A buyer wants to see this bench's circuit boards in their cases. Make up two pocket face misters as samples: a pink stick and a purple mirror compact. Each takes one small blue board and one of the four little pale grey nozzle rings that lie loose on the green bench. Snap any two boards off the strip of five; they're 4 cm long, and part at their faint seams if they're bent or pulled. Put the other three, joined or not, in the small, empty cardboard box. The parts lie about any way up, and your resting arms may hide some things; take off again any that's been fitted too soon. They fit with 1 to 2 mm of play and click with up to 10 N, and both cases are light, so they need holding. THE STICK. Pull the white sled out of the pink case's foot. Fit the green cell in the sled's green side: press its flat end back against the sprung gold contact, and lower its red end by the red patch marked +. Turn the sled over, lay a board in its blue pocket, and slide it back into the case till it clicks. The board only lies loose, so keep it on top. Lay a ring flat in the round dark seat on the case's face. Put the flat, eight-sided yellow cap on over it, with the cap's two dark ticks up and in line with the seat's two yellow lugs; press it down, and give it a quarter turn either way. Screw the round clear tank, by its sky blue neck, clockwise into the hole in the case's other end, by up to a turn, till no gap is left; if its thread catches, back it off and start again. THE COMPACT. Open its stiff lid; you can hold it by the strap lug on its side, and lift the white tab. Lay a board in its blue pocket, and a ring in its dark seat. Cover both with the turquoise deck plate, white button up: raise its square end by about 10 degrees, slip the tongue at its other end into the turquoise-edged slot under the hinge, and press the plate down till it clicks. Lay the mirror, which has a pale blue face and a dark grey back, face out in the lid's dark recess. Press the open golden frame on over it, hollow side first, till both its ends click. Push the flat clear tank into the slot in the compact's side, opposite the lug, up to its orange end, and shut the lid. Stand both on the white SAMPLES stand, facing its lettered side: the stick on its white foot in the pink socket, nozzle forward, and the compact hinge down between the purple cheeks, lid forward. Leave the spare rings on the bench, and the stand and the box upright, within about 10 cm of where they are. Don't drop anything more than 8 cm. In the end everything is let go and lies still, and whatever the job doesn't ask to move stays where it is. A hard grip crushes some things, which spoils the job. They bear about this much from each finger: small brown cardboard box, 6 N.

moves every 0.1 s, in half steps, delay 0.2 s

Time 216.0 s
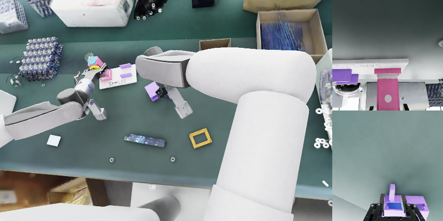C568 R470680330493599513411500454030e524570278 L397665363491551585400500490058e342594264

R500512502
R498512502
R498508502
R498508502
R498510502
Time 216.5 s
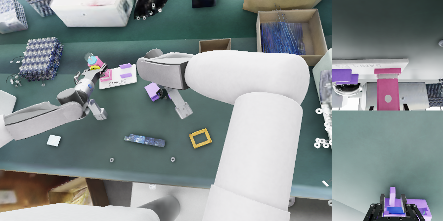C568 R470682331493599513411500454030e523571279 L397665363491551585400500490058e342594264

R500508502
R500504500
hold
hold
hold
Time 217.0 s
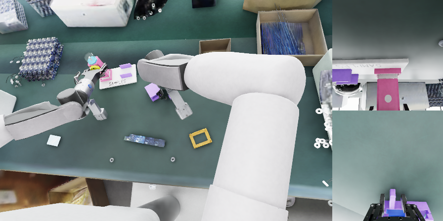C568 R470684331493599513411500454030e522573279 L397665363491551585400500490058e342594264

R500500500500500502470
R500500500500500502470
R500500500500500500482
R498500500500500500491
R498500500500500500491
R500500498500500500491
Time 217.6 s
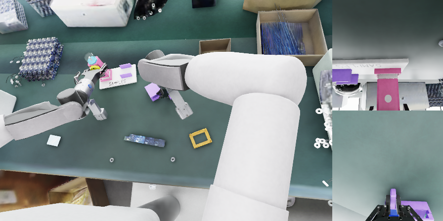C568 R470684331493599513411500454009e523572279 L397665363491551585400500490058e342594264

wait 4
R500496500 L502496494
R500492500 L501492488
R502488500502508500491 L503482474
R504484502504516500491 L504476462
R504486502504522500491 L508464454
R506488500506526500491 L508454450
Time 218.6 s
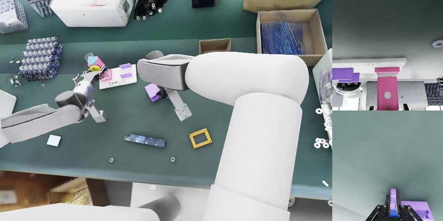C568 R470683330494599514410500457009e523572279 L397663359491551585400499490058e340593263

R506492498506526500491 L508444454
R504494498504524500491 L506438458498500498500
R502496502504518500491 L505450474
R504496500504520500491 L509454482498498492500
R506498496504526500491 L511458477491494488500
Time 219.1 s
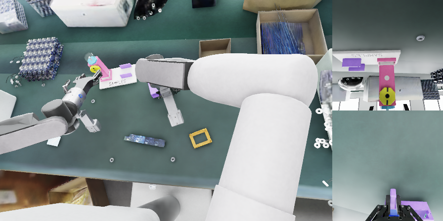C568 R471681329498598518402502478009e526571278 L398651347491553585401500490058e335588258

R506498494504528500491 L515472485487490483500
R504498494504528500491 L520492495483486477500
R504498494506530498491e510520496 L522506501481484473500
R506498494506530498491e510522496 L520510505481484473500
R502500490502530502491 L520512503479484473500
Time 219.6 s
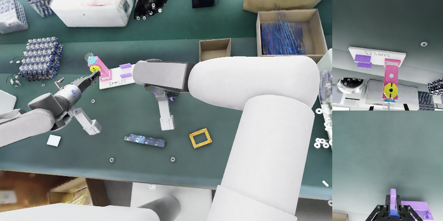C568 R473680328506597523400505505009e527573277 L402648342494566575403515479058e334586258

R504498494504528500491 L520514501479484473500
R506498496506528500491 L520514501481484473500
R504500494504528500491 L518516501479484473500
R506500494504530500491 L518516501479484471500
R504498494504530500491 L518514503479482471500
